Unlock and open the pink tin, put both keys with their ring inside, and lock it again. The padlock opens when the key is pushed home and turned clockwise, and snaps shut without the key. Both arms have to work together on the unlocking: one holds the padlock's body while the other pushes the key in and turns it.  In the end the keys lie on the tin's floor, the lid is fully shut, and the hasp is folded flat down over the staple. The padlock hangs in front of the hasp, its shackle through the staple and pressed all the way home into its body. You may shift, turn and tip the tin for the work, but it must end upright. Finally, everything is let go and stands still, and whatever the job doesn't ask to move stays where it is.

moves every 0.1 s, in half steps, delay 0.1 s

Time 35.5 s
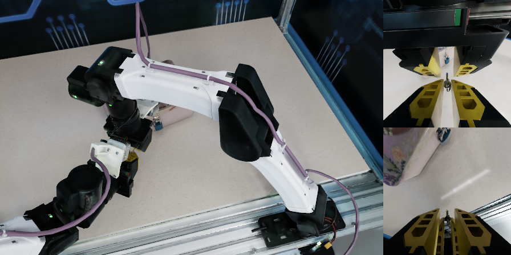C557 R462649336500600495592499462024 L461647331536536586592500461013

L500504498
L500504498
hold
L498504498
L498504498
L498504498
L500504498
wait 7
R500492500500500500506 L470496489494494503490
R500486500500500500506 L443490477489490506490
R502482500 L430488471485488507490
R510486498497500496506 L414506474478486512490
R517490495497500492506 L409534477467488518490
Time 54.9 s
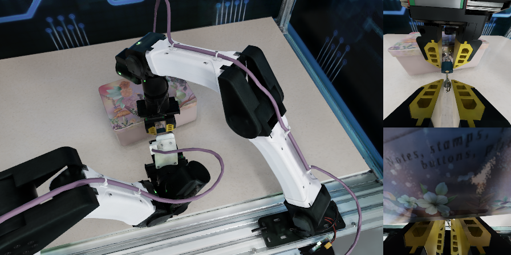C557 R477659353501598481598503519023 L478659344483529594598496519013

L496494523
R503500493 L496494525
R504500489 L496494525
R506500489 L497494521
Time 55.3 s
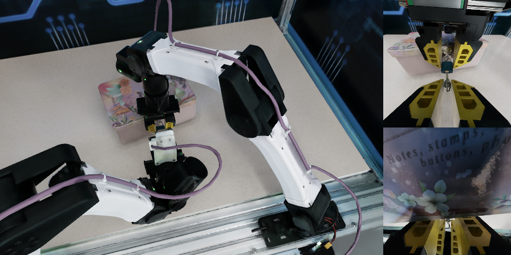C557 R476659355499599483598504518023 L478659346483530594598497518013

R508500486495498497490 L497494517
R508500485493498497490 L496494515
R508500485493498497490 L496494515503496495490
R508500485493498497490 L496494515503496495490
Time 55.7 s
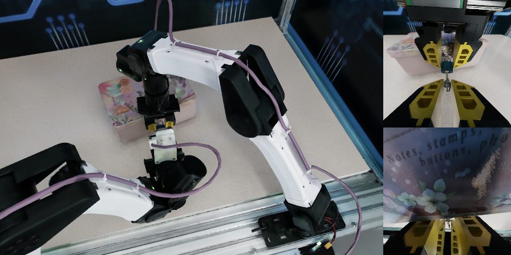C557 R476659355499599484598504518023 L478659347484530594598497518013

R508500485493498497490 L496494515503496495490
R506500485493498497490 L496494513503496495490
R506500485493498497490 L496492513
R506500485493498497490 L496492511
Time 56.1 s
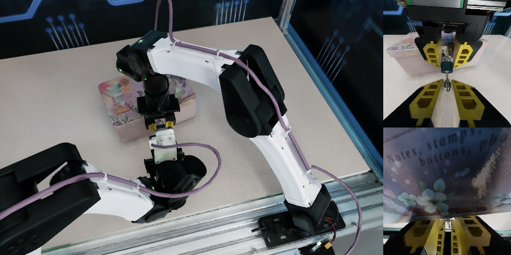C557 R476659355499599484598504518023 L478659347484530594598496518013

R505500483493498497490 L497490509
R506500485493498497490 L497490509
R506500485493498497490 L497488507
R506500485493498497490 L497488505
R506500485493498497490 L499486504
R506500485493498497490 L499486504
R506500485493500497490 L499486504
R506500485493500497490 L497486505
R506500485493498497490 L499486504
R506500485493498497490 L499486504
R506500485493500497490 L499486504
R506500485493500497490 L499486504
R506500485493498497490 L499486504
R506500485493498497490 L500488498
R506500485493500497490 L501490492
R506500485493500497490 L502490487
R506500485493498497490 L503492483
R504500487 L503494479
R500500490 L500494476
R499500492 L497494480
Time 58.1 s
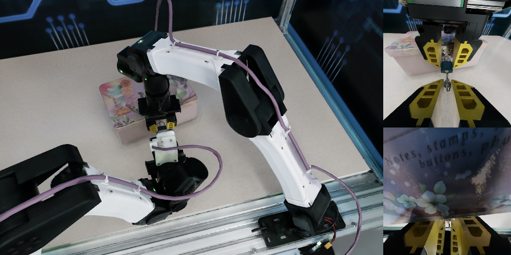C557 R478659354501598482598502518023 L479659345485530594598494518013

R497500496 L495494485
R496500501 L494494489
R496500503 L494494489
R496500503 L494494489
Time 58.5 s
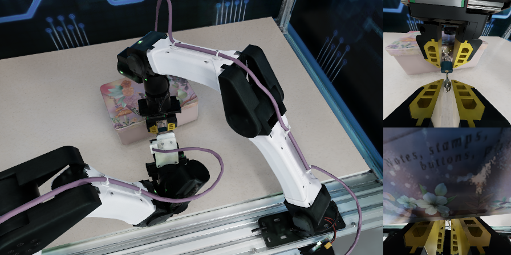C557 R478659353501598481598502518023 L480659345485530594598493518013

R496500503 L494494489
R496500503 L496494490
R499500506 L497494494
R501500508 L499494496
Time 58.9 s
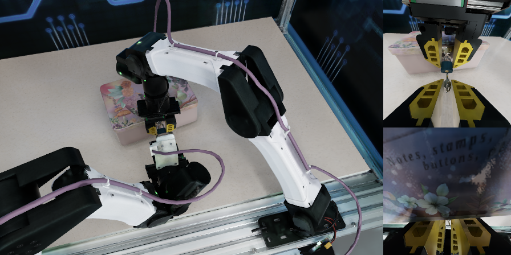C557 R477659352501598480598503519023 L479659344483529594598494520013

R502500510 L500494498
R502502510 L502494500
R502502510 L504494499
R502500510 L504494501
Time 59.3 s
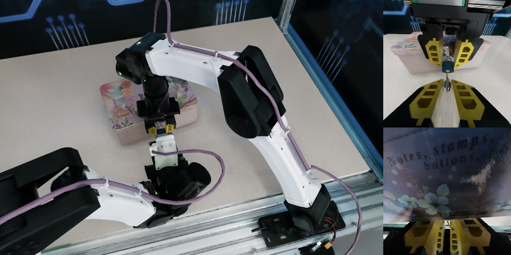C557 R477659352501598480598503519023 L478659343482529594598496520013

R502502510 L504494501
R502500510 L506494501
R502500510 L506494501
R502502510 L504494501
R501500508 L504494501
R501502508 L504496501
R499502506 L504496501
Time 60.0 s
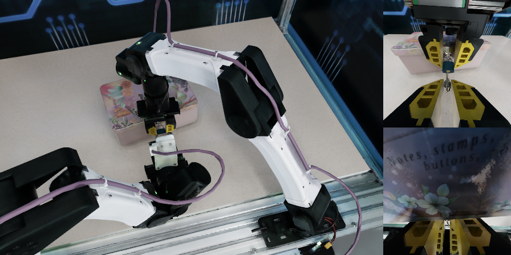C557 R477659352501598480598503519023 L478659343482529594598496520013

R499500506 L504498501
R499500504 L504498501
R499500504 L504498501
R499500504 L502498502
R499500504 L502498502
R497500505 L502498502
R497498505 L502498502
R497498505 L502498502
R497498505 L504496499
R497498505 L503496495
R497498505 L503496495
R497498505
R496498503
R496498503
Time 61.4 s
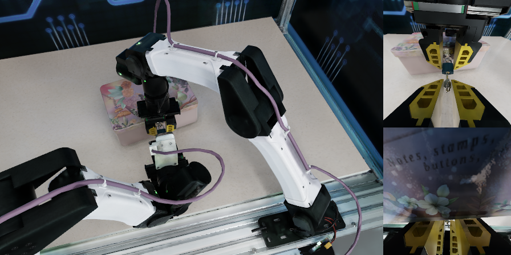C557 R477660352501598480598503519023 L478659343482529594598495520013

R497500505
R497500505
R496498503
R496498503
R496498503 L498502498
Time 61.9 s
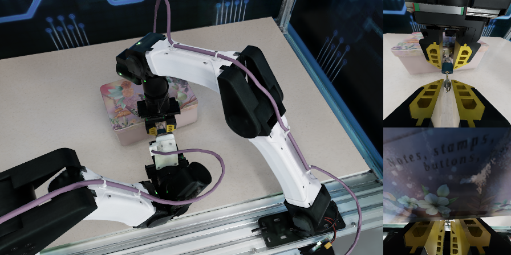C557 R477660352501598480598503519023 L479658343483529594598494520013

R496498503 L496502499
L496502499
L496502499
hold
hold
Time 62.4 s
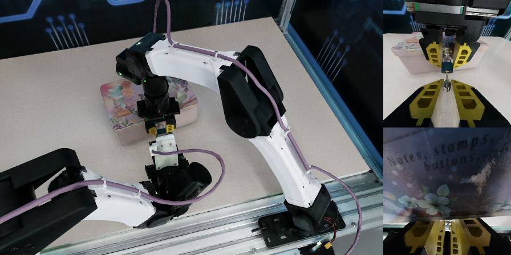C557 R477660352501598480598503519023 L479659343483529594598494520013

hold
L496502503
L497502505
L497502509
L496502511
L496502513
L498500514
L498500514
L498500514
